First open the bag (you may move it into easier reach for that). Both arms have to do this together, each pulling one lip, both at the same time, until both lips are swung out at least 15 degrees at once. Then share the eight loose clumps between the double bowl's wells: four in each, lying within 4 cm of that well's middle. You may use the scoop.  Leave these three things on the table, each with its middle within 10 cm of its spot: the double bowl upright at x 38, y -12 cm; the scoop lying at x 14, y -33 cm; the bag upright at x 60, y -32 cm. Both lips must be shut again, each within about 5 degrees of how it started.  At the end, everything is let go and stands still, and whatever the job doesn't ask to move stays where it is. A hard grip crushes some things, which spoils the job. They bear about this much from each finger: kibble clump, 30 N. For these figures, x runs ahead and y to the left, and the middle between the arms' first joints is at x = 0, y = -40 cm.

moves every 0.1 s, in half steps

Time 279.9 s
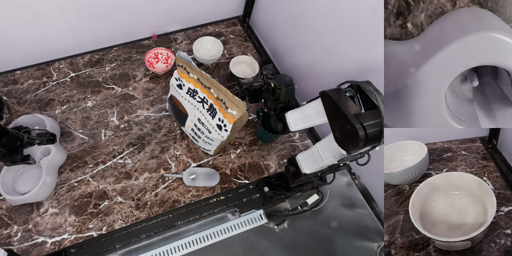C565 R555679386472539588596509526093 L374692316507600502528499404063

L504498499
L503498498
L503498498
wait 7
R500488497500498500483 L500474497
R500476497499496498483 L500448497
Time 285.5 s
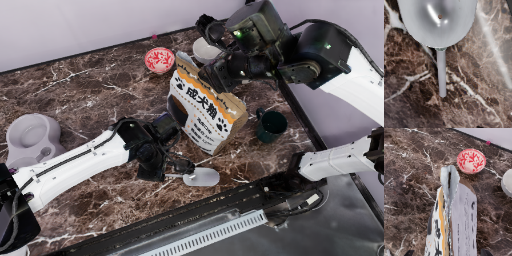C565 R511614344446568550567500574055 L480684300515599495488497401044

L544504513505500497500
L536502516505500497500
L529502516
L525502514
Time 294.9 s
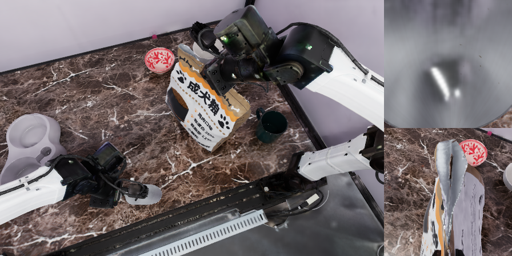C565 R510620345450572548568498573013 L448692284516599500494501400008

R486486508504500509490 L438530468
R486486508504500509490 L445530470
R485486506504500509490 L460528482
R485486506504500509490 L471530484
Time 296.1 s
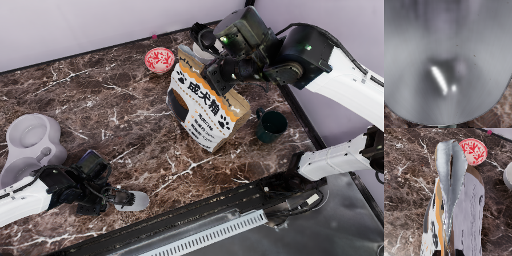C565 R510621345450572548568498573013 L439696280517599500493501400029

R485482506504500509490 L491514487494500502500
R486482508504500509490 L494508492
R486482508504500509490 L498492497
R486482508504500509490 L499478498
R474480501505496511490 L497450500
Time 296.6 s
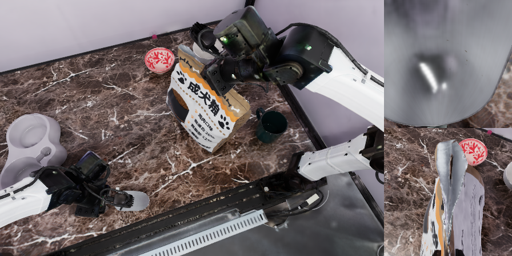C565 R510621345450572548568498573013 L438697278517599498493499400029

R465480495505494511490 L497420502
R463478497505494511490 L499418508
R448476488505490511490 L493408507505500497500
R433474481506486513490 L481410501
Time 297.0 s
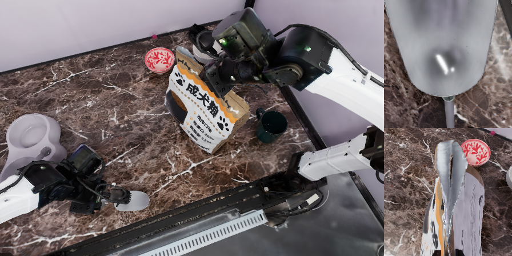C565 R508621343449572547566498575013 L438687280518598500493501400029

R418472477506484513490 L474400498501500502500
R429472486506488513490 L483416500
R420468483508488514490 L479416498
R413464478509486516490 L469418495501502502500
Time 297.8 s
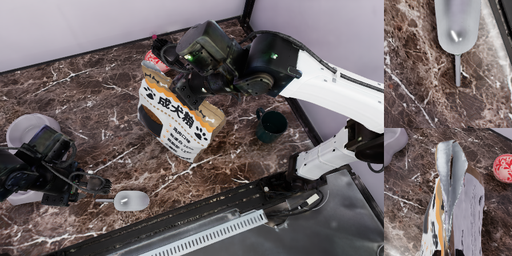C565 R490619333441571538553499585013 L432665283520598504494506400029

R400460465510480518490 L464404498504502499500
R414464472509482516490 L472418498
R409462468508480519490 L469418495503502498500
R407460465508480519490 L468420493502504499500
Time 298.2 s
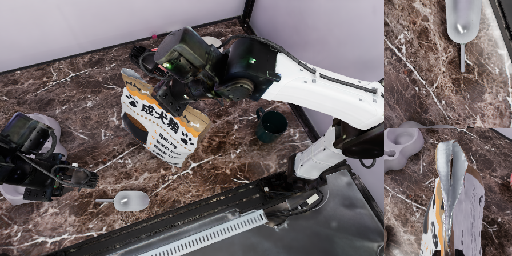C565 R480619328437570533546499589013 L428654284521597508494509401029

R398458459508476519490 L464406498503502498500
R413460466508480519490 L472426495
R409460461507478520490 L475436496501504494500
R407458458505476521490 L475444496501504492500
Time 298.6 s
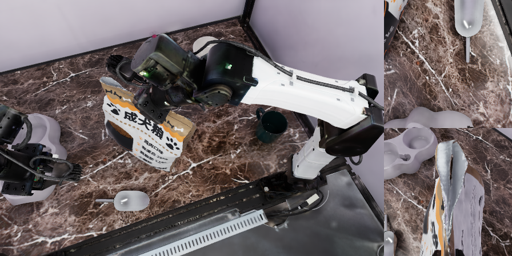C565 R470619323434569529539499592013 L424643286524596511495513401029

R398458452507474520490 L475430506505504487500
R415460459505478518490 L482442505505504489500
R413462453503476518490 L488448511506506484500
R413462449503474518490 L490456517507506478500
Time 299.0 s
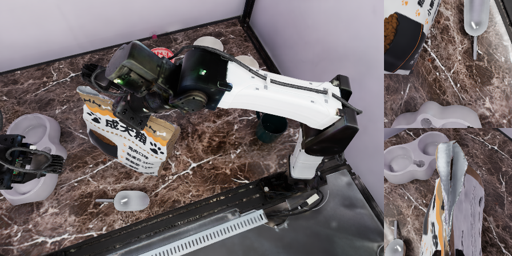C565 R459619318431568524531499595013 L420635289530594515496517402029

R414458451503474518490 L491456521507506475500
R418466450503474518490 L488446535513506466500
R425472450502474516490 L493440542517508458500
R447484459501478512490 L493436549519510450500
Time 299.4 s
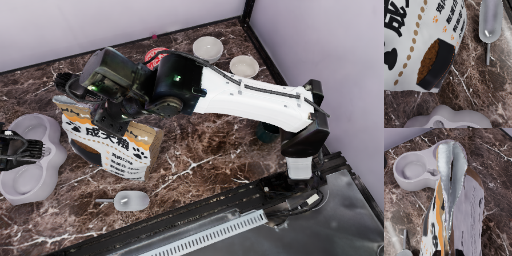C565 R448620313428567518523499597013 L415629295543587522501524403029

R460492467501482509490 L494434553522510448500
R476486476501486509490 L505446535518512460500
R483488483501488509490 L509446530518512460500
R486494483500490507490 L510446527518512463500
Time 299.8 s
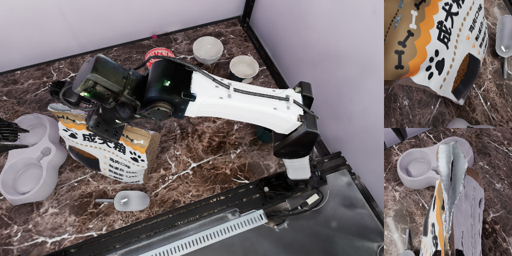C565 R446623312428568515520499598013 L413624302559576527504531405029

R487500485500490507490 L505444531518508463500
R487502485499492506490 L504456524512506472500
R487508485499492506490 L509462516510506476500
R487502485499492506490 L509462513511506478500
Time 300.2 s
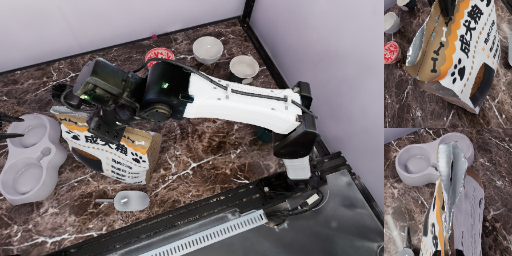C565 R446626312430570515520499598013 L412620306568566530506536407029

R485502486499492506490 L505462514509504479500
R485502486499492506490 L503466515508502480500
R485504486499492506490 L503468515507502483500
R485510486498492504490 L504468512507504483500
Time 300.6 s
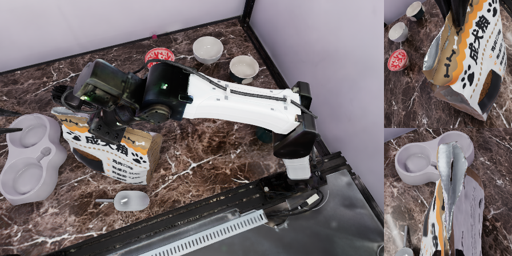C565 R446626312430570515520499598013 L411618308573560532508539408029

R485514486498492504490 L502466513507502483500
R487516485498492501490 L502470510506502484500
R488514484498492501490 L505476504504502488500
R491512484498492501490 L507480500503502490500
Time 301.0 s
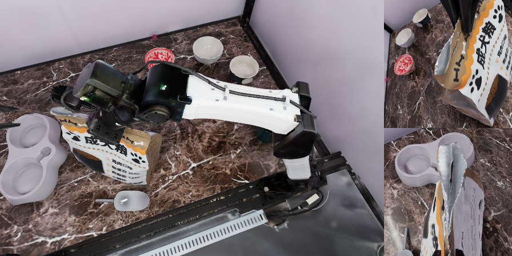C565 R445626312429569515520499598013 L411616310576556533510541409029

R491514484498492501490 L507480500501502492500
R491514484498492501490 L506482498501502494500
R491512484498492501490 L506484498
R494510485497492500490 L506486498
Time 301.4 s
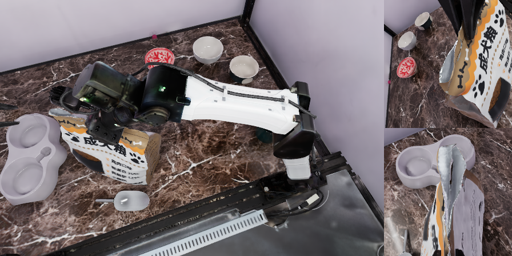C565 R444627311428568515519499598013 L411614310577554534510542410029

R500510486499492498490 L505492497
R500508490498494497490 L503496498
R500508490
R503508493
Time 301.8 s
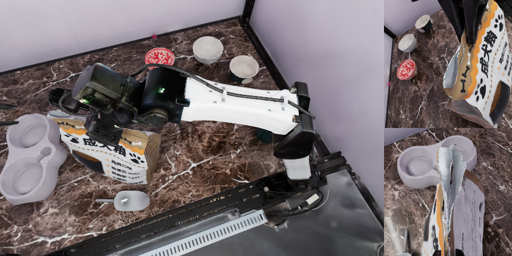C565 R444627311428568514518498598013 L412614310578554533510541409029

R503508493
R504506495
R504506495
R504506495496500498514
R502506496496500498514
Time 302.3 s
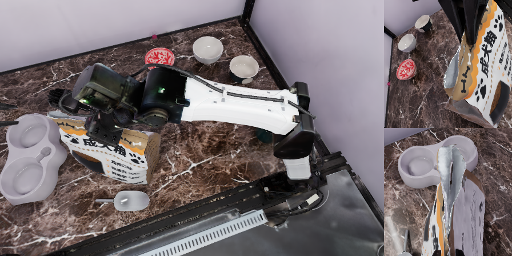C565 R443625310426566513516499599019 L412614310578554533510541409029

R502506496498500497513
R516532501500502486500
R522566504500504473500
R523582506500504468500
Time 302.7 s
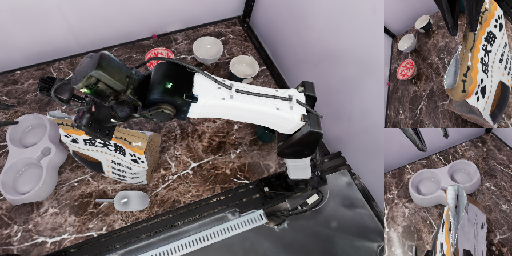C565 R441617309419558511515501599026 L412614310578554533510541409029

R541580510499504467500
R559578515499504467500
R573566517500504468500 L511500505498502501500
R584530522500504476500 L523500508498506501500
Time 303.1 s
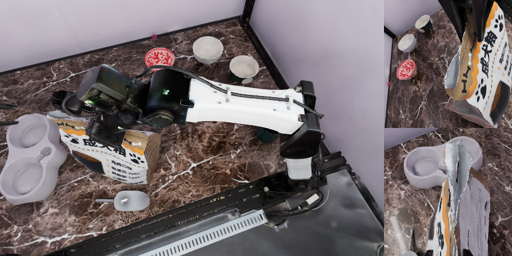C565 R446627309427567511515501599026 L412613310578554533510541409029

R583498524500504486500 L550498516496512501500
R580494530501504487500 L574500521494518502500
R568508528501504484500 L569502522494516502500
R559522522500502483500 L561504523495514503500
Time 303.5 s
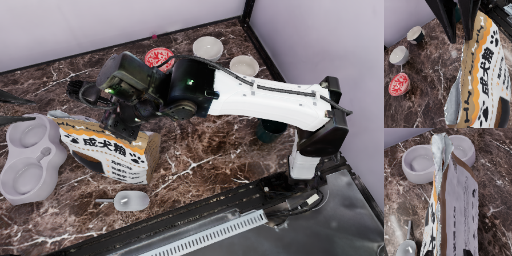C565 R454622311426567512517501599026 L422612312581553523502538408029

R552532518501502480500 L545504522496510505500
R553532519501502480500 L542504522497508507500
R551526520502502482500 L539506517497508507500
R548524520500502483500 L531508513497506507500
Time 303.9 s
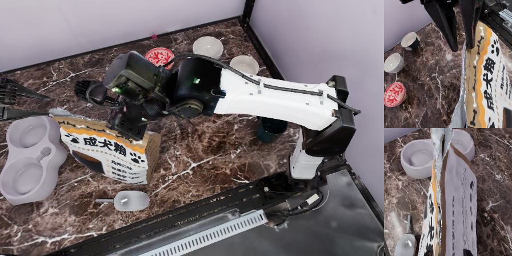C565 R457623312428568512518502598026 L428612315583554518497536407029

R544524518500502483500 L522506511499504506500
R539524517501500484500 L520506511499504506500
R533526516503500483500 L519506509499504506500
R532526514503500483500 L521508509499504506500
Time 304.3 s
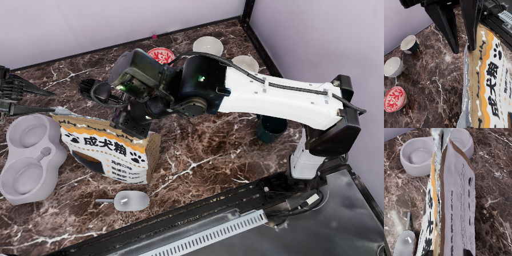C565 R459623312428569512518502598026 L431612316583553516495536407029

R529524514503500483500 L522510507499504506500
R528524515501500484500 L518510505499504506500
R526522513502502486500 L512508504500502507500
R520516508502500489500 L508506504500500507500
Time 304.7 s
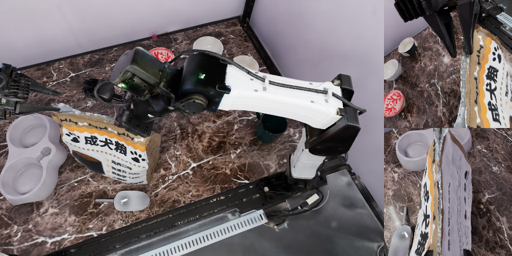C565 R461625314431572512518501598026 L433612317583554514493536407029

R514512502503500493500 L504508502500500507500
R507508500 L504508502
R502504499 L504510502
L506510501
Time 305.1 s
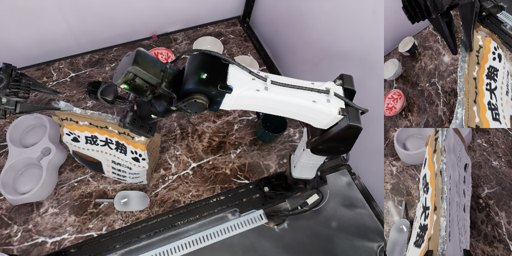C565 R463626314433573512517500599026 L433612317583555514493536407029

L504508499
L503506500
hold
hold
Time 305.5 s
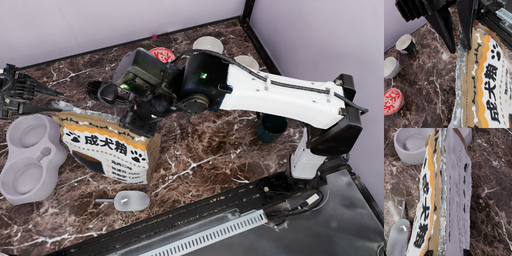C565 R463626314433573512517500599026 L434613317581556514492535407029

hold
hold
hold
R497500502
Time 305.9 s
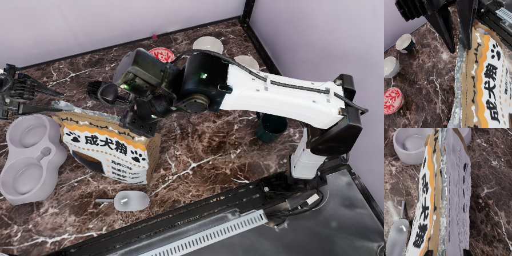C565 R463626314433573512517500598026 L434613317581557514492535407029

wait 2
R496498501
R497496500
R497496500
R497496500
R497496502
R497498502
R497498500
R496498498
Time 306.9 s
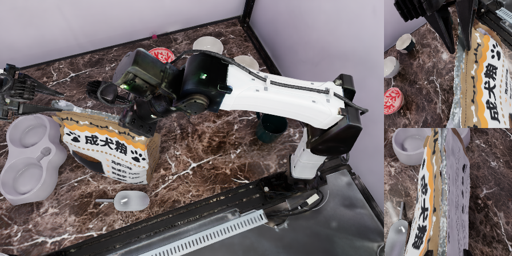C565 R463626314433573513518499598026 L434613317581557514492535407029

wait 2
R500492500
R500484497
R500476497
R499472496
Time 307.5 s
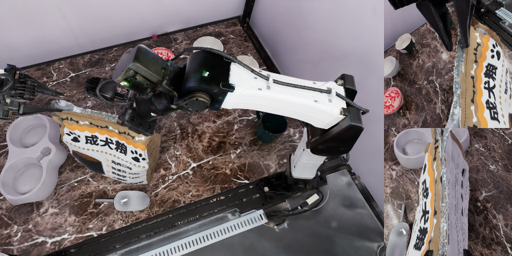C565 R462623315431571513518499598026 L434613317581557514492535407029

R502486499
R502504499497500492500
R503518498498500490500
R502518499498500490500
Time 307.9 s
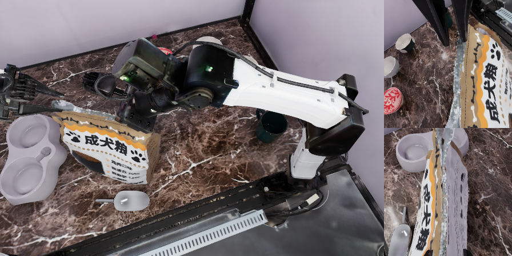C565 R462620315431571513518499598026 L434613317581557514492535407029

R500514497497500492500
R500510497498500494500
R500510497
R500508497
